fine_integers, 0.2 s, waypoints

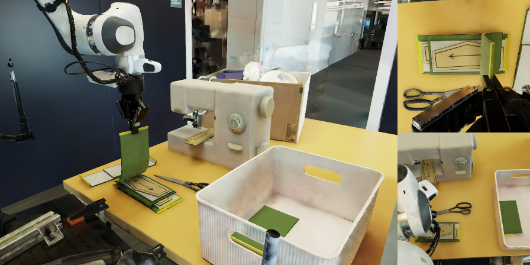R 492 197 201, -2 -2 -100, -8 100 -2, 4. Camera 73 -566 493, 63 70 -33, 75 -66 0
49170,19662,20132,1212,-31223,306,366

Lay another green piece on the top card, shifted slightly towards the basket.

49914,14565,14581,1297,-31367,-42,0
